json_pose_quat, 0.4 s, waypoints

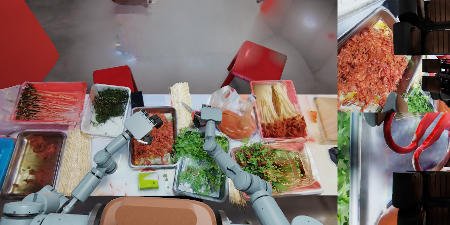R 594 -191 39, -28 12 -95, -80 52 30, 97, tips -68 -55 118, -104 -170 114, -77 -176 113, -14 -82 62, 6 -92 53. L 459 68 193, 10 -8 -99, 91 -40 13, 38, tips -72 78 105, -76 125 112, -53 136 111, -12 82 61, 8 92 53. Camera 16 -19 1273, 45 1 -89, 5 -100 1
{"right": {"position": [0.594, -0.191, 0.039], "rotation": [0.094, 0.476, -0.866, -0.120], "gripper": 0.097, "thumb": [-0.068, -0.055, 0.118], "index": [-0.104, -0.170, 0.114], "middle": [-0.077, -0.176, 0.113], "ring": [-0.014, -0.082, 0.062], "little": [0.006, -0.092, 0.053]}, "left": {"position": [0.459, 0.068, 0.193], "rotation": [0.062, 0.835, 0.546, 0.020], "gripper": 0.038, "thumb": [-0.072, 0.078, 0.105], "index": [-0.076, 0.125, 0.112], "middle": [-0.053, 0.136, 0.111], "ring": [-0.012, 0.082, 0.061], "little": [0.008, 0.092, 0.053]}}

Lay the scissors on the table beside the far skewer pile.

{"right": {"rotation": [0.094, 0.475, -0.867, -0.121], "gripper": 0.107, "thumb": [-0.075, -0.056, 0.119], "index": [-0.107, -0.175, 0.113], "middle": [-0.082, -0.186, 0.110]}, "left": {"gripper": 0.040, "index": [-0.076, 0.124, 0.112], "little": [0.008, 0.092, 0.054]}}
